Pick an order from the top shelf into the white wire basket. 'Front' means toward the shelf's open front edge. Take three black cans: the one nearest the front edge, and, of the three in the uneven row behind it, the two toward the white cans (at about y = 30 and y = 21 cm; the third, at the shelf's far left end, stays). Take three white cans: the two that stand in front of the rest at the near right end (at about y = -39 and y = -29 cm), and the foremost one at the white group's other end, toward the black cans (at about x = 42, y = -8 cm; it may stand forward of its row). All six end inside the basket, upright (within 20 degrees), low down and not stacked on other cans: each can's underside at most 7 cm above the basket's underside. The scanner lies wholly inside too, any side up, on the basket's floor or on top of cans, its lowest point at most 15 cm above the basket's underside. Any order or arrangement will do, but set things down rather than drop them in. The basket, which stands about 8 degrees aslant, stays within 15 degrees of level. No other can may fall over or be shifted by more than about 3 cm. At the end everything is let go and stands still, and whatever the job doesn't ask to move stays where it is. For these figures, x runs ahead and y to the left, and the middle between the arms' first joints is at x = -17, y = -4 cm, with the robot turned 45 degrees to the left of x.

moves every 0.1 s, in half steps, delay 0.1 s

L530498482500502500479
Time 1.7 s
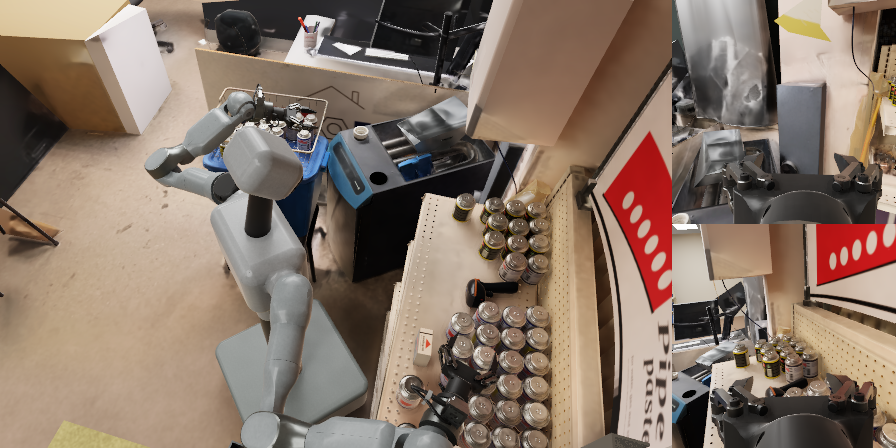C552 R578746353549524584585505448090e462767309 L484780593596528508508502400089e347789535

L558496462500502500479
L592494433500506503485e521462547
L610492421500508503500e533448564
L617494411500510503500
L616494412500508503500
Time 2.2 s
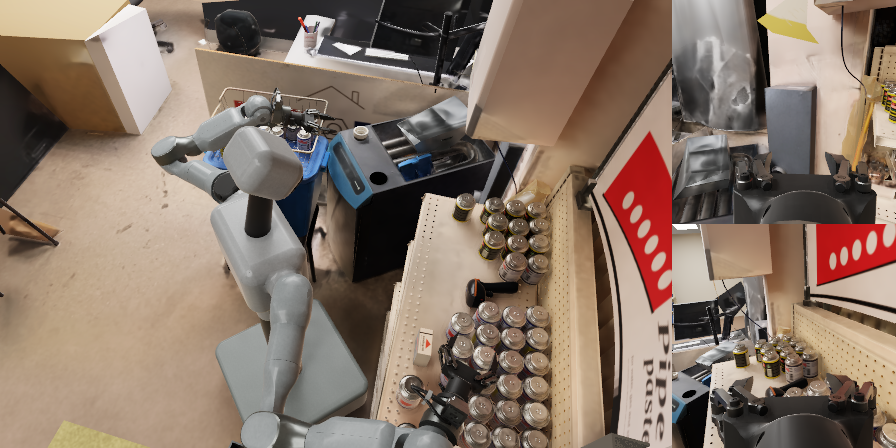C552 R578746353549524584585505448090e462767309 L504779581596529506506501400069e354783545

L617496413501508501500
L617492413501510501500
L616496415500510503500
L614494416500508503500
L613498418500506506500
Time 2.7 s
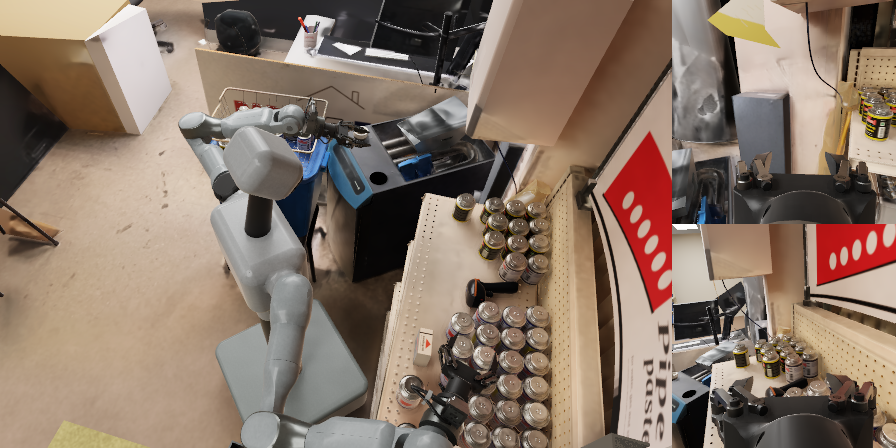C552 R578746353549524584585505448090e462767309 L535776559595530500500502400069e377770565

L613498415500508508500
L612498413500508511500
L610496418500506511500
L607496415501508513500
L606500413503508517500
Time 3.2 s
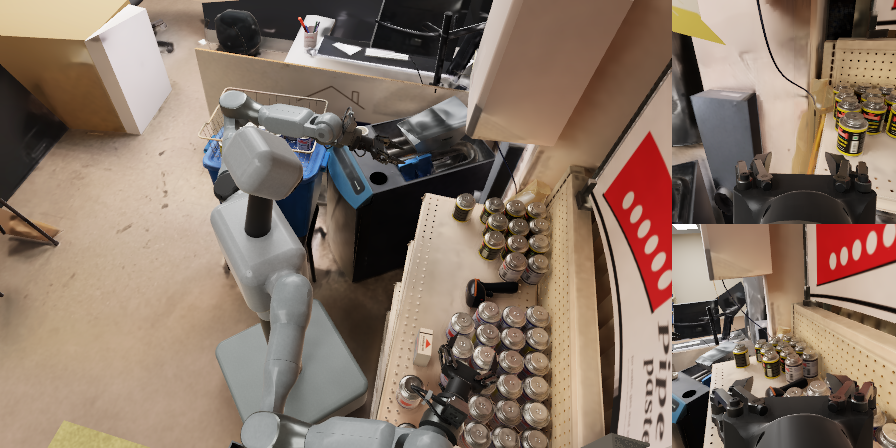C552 R578746353549524584585505448090e462767309 L564776536592539494493501400069e414755574

L604500412503506520500
L604498409501506521500e646416447
L600496413501508521500e631410430
L596496423504506521500
L575498447504502516500
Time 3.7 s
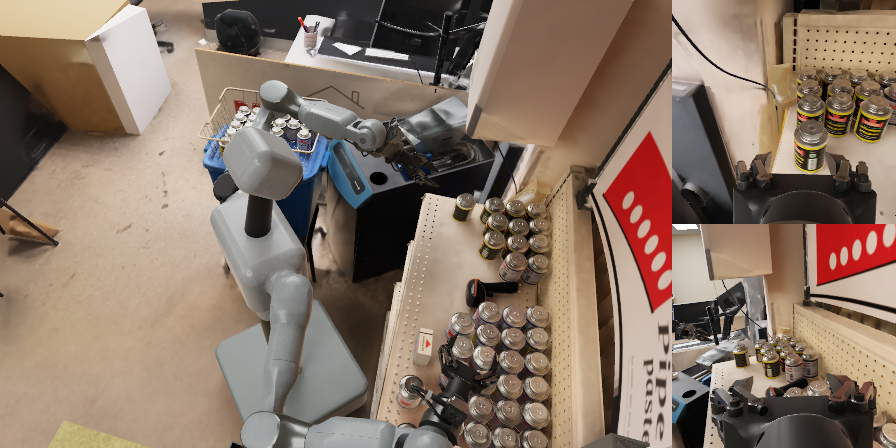C552 R578746353549524584585505448090e462767309 L590778510582556487484500401069e450738564

L555496462501502510500e559450440
L528496486e524462465
L511494506
L503500508
hold
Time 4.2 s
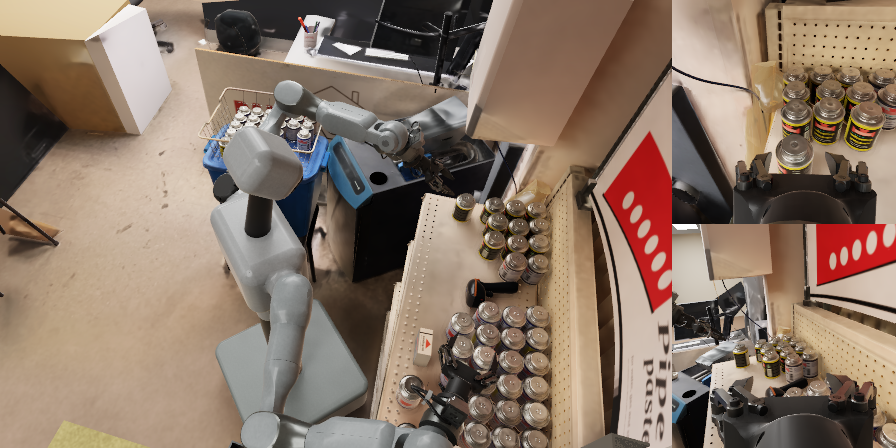C552 R578746353549524584585505448090e462767309 L599778503577562486483500402069e463730554

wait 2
L520520500
L538540496
L552564493e545500466
L559568494e549500459
L548554503
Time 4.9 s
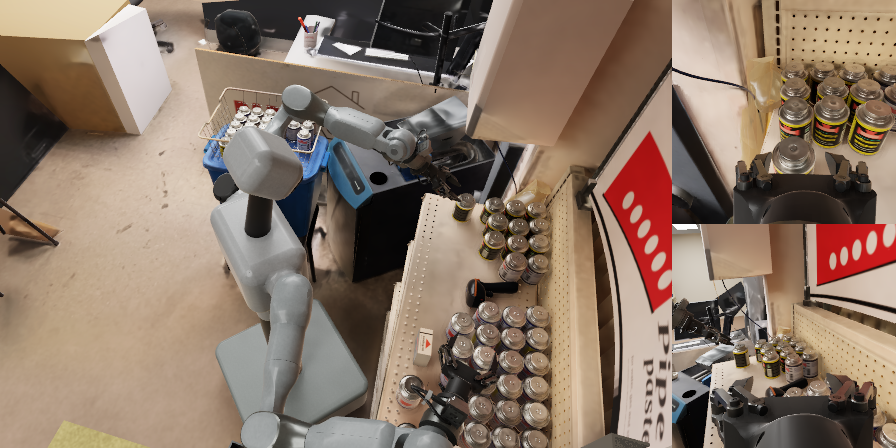C552 R578746353549524584585505448090e462767309 L607786501578561486482500402069e469731550

L538540504
L521520501
L506508500
Le500492494
Le500492494
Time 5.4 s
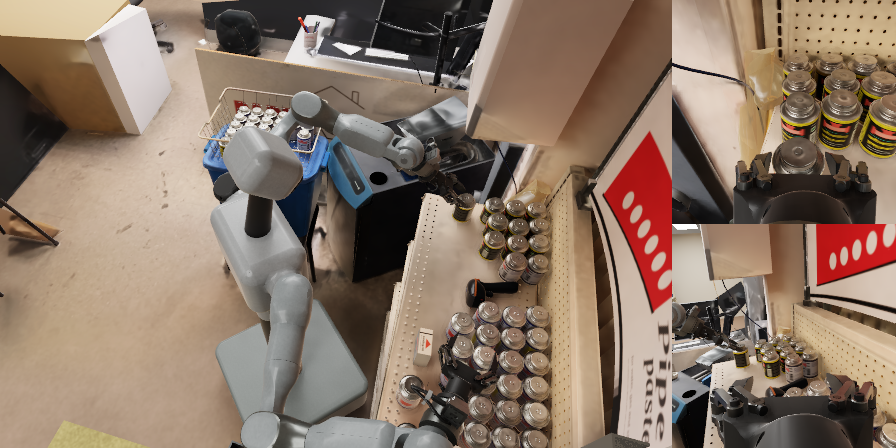C552 R578746353549524584585505448090e462767309 L614793502577562487483500401069e475734546

hold
hold
hold
hold
hold
hold
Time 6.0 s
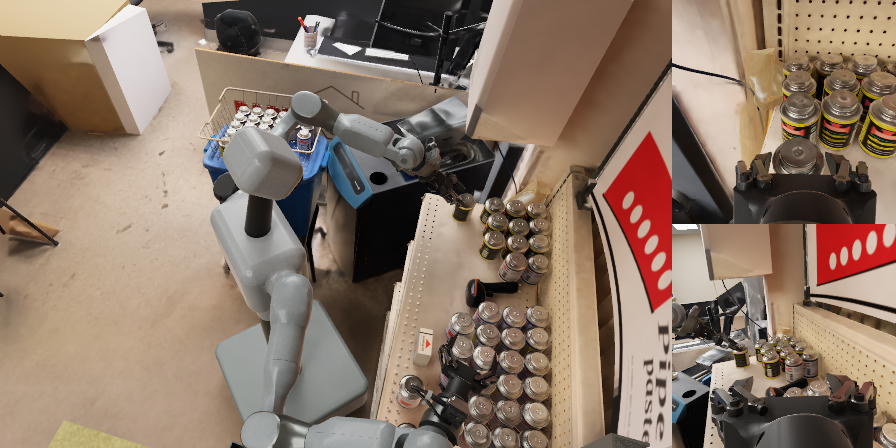C552 R578746353549524584585505448090e462767309 L614793502577562487483500401069e475733546

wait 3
R500500500500500500479 L500498500500500500460
R500500500500500500479 L500500500500500500460
R500500500500500500485 L500500500500500500460
L500500500500500500460
L500500500500500500460
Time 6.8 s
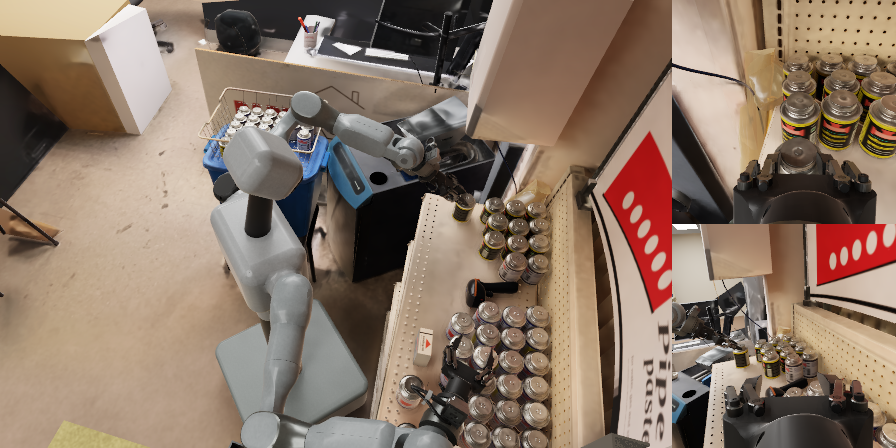C552 R578746353549524584585505448069e462767309 L614793502578562487483500401044e475732546

L500500500500500500460
hold
L487472507
L472444514
Re483466503 L441432543500494497490
Re479454504 L414438564500490494490e403448541
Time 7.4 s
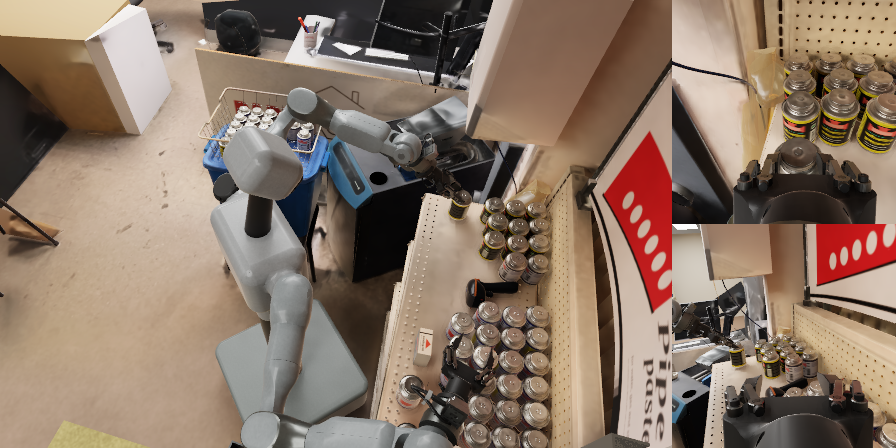C552 R578745354549523584586505449069e462766309 L608789504577563487483500401044e469730548

R501508496 L396460574500490497490e388452544
L390472574501490499490
Re482454507 L393480579501488499490
Re477444509 L394486578501488499490
R511514514499500501500 L396492582499486499490e384496529
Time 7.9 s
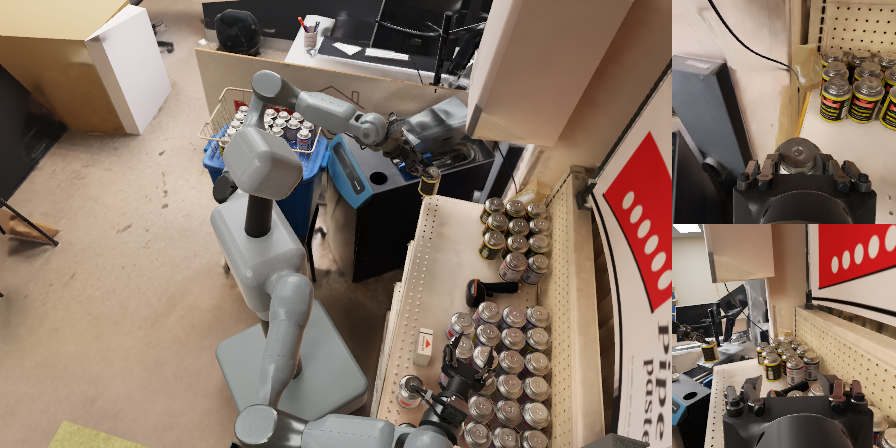C552 R578745354549524584586505449069e460760309 L582782525578562496494500400044e442723560

R521514538500496500500 L400498587499484499490e384500520
R530518569501490499500e521474501 L403502592501482499490
R537522588503490497500e531472500 L404506594501480499490
R541534595503490500500 L407510594500480497490
R543532599503488500500 L410512594500480497490
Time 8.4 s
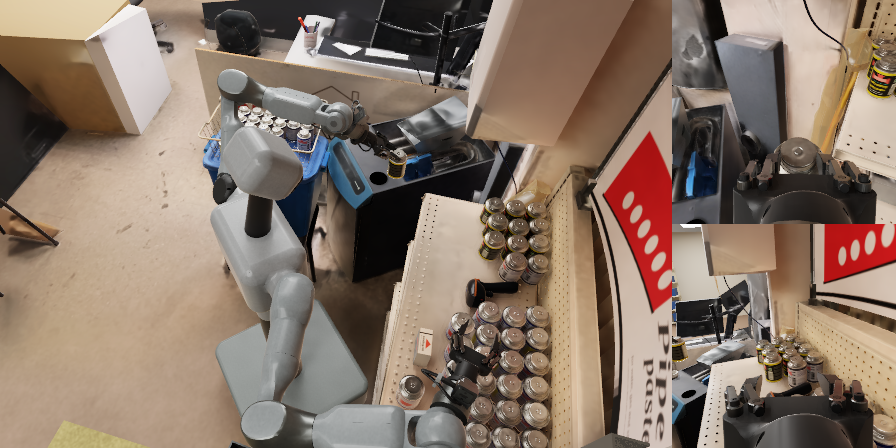C552 R585750366547524585587504451069e464756310 L555784549577563508511500401044e413728566

R544530600504486499500 L408514595501478499490e400546502
R544530603504486499500 L410512594500478497490e402552496
R544532603504488499500 L410510596500478497490
R544532603504488499500 L410514599500478497490
R543534602504488499500 L413512596501480496490
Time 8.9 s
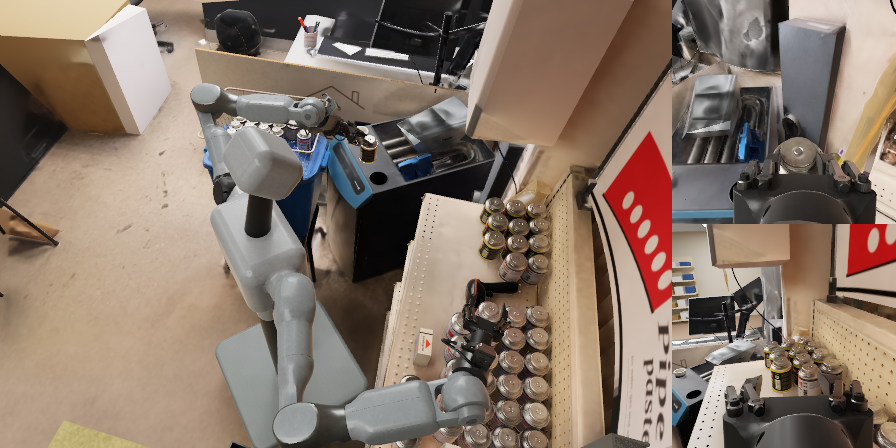C552 R597758389539523589591502459069e480759310 L531790575574563523530500405044e388744567

R543532602504488499500 L411512595500480497490
R543532602506488500500 L407510596500478497490
R545532599506488500500 L400512606500476497490
R544534597506488500500 L390516613500476497490e428396417
R545534599507488501500 L381518622501474499490e442370408
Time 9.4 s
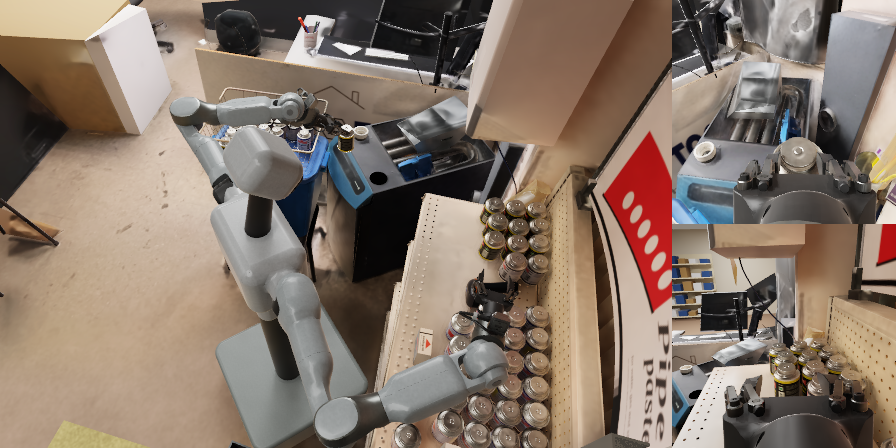C552 R609766413532523592595500467069e501765315 L509795596570562534545499411044e370750559

R544534597506490503500 L380520618503476503490
R543534596504490501500 L397520598500482500490
R530530581496494504500 L396514599501482499490e490446453
R523526565490498507500 L396514599501482499490e497446460
R510508544492500506500 L390518596501482501490
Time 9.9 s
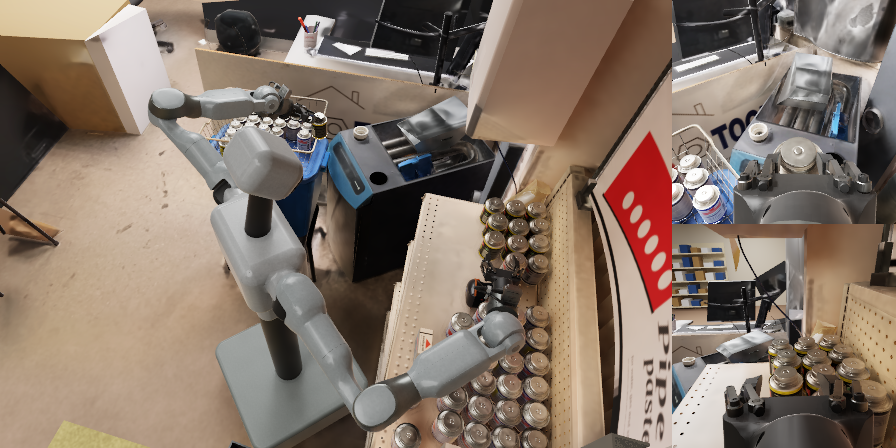C552 R619774433526529592596499473069e521773325 L481801622563562546559499419044e361730543

R503506528493502507500 L390520594501484501490
R500506517492502506500 L390514594500484500490
R496508516492502506500 L387512594500484500490
R494506517493502507500 L387512594501486499490e506492500
R494508517492502506500 L386514592501486499490e508496506
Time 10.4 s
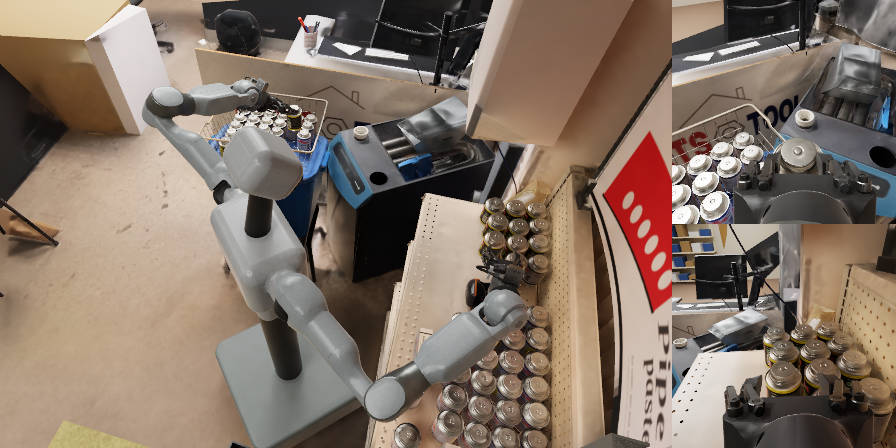C552 R621775438528541587595500470069e527773330 L453808643557564552569498427044e360726539

R496508518493500504500 L381516591501486501490
R496512518492500506500 L383516589501488501490
R496518513490504510500 L386528587500486503490
R499510507489504509500 L387540585500484503490
R499510507489504509500e494418506 L421570557496488504490
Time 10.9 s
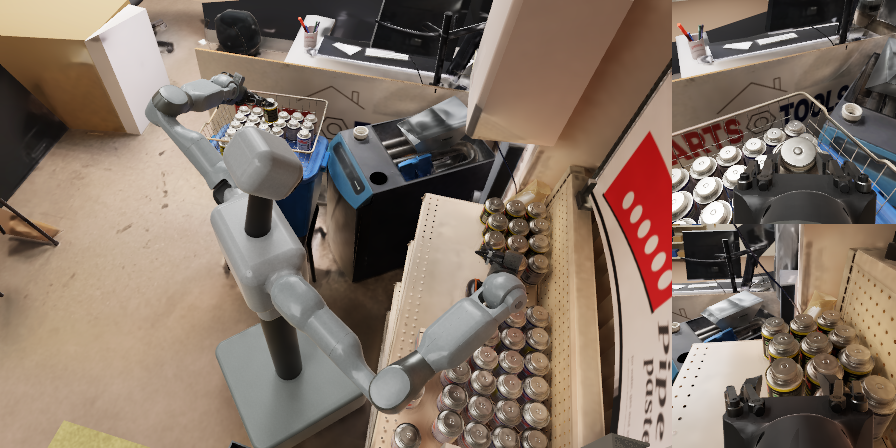C552 R621776442528551581595499467069e530764332 L424816664550566556576497435044e362729543

R499508510489504509500 L449594534494488506490
R499508510490504507500 L482584513494492506490
R497512511493504507500 L493560504496494504490e516514521
R496518507499502507500 L499520504e511502511
R494520506501500507500 L500502506
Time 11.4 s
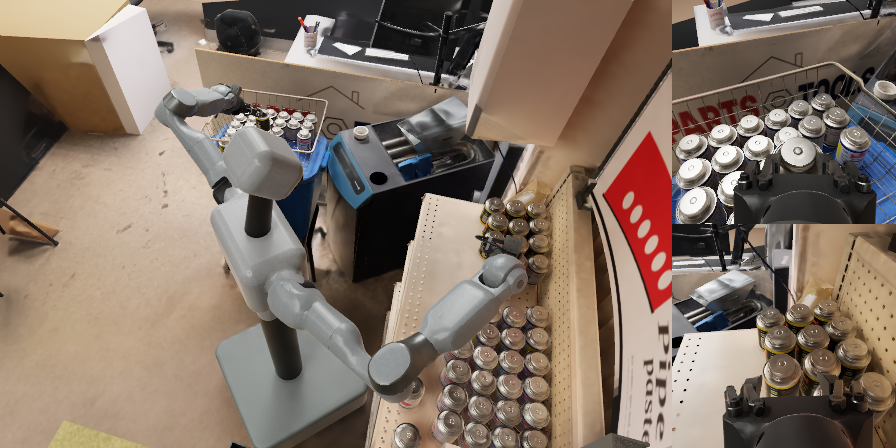C552 R621775443530561574593497464069e529747335 L415835669543571556581498441044e365737551

R494522506504500507500 L501490507
R494522508504500507500 L501490507
R493522507504498507500 L501490507
R493522507506498508500 L501490507
R500516503503500506500 L500492506
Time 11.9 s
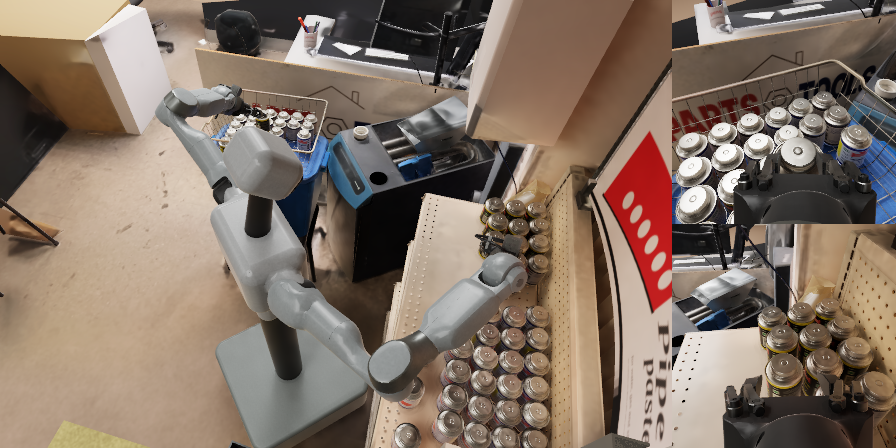C552 R621776444529561574593499464069e529746335 L415836669543571556581498441044e366737551

R500508503 L501496504
R500502503
hold
hold
hold
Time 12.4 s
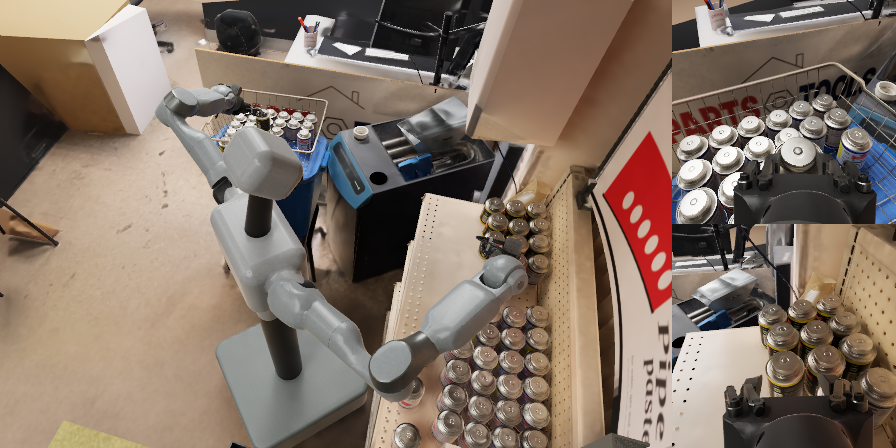C552 R621778444528561574593501464069e529746336 L415835669543570557581498442044e366737552

hold
R504514516 L496526493
R509526528 L493550484
R511540542 L490580473494500503490
R514544551e520472534 L493590473494500503490
R514548551e520468537 L493592479
R514548542 L491592483496500501490
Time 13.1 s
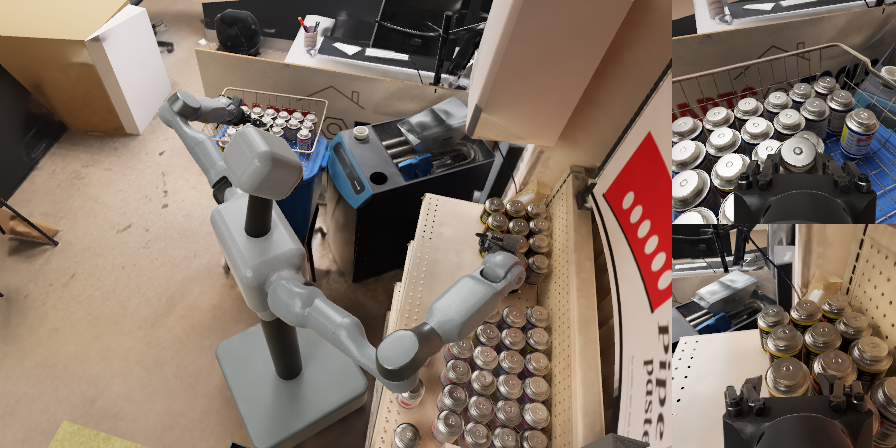C552 R624785453528560575593501464069e533744341 L414850666542571557581498442044e367741554

R510536535 L493576487
R507530527 L491558492
R504514516e504478518 L493538496
R501504507e497474511 L494528494e513506510
L496514496e510500507
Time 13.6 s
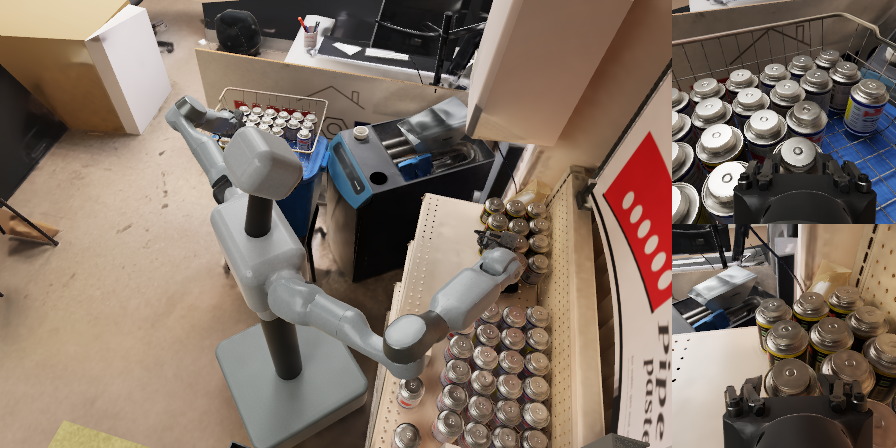C552 R626793460527561575593502464069e536740347 L412865664542572556581498442044e369748558

R503494500 L499506496
R503496500
R500496500
hold
hold
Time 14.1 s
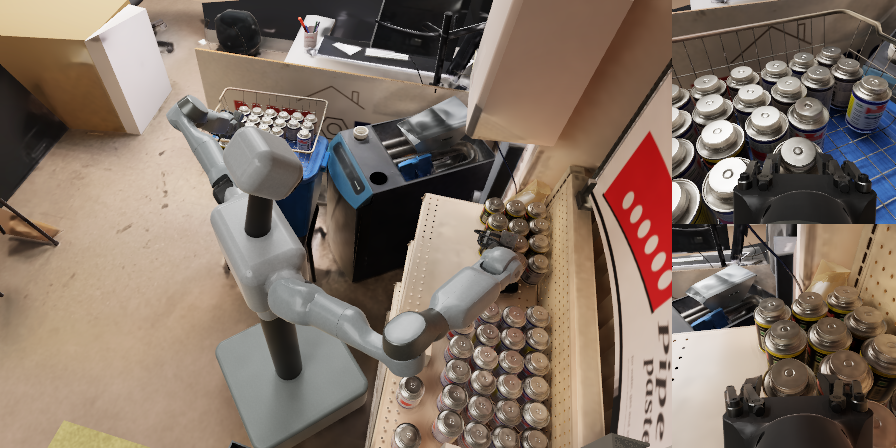C552 R626792460528561574593501464069e536738347 L412866664542572556581498442044e370748559

hold
hold
R500500500500500500460 L500502500499500501536
R500500500500500500460 L500502500499500501536
R500500500500500500460 L500502500499500501531
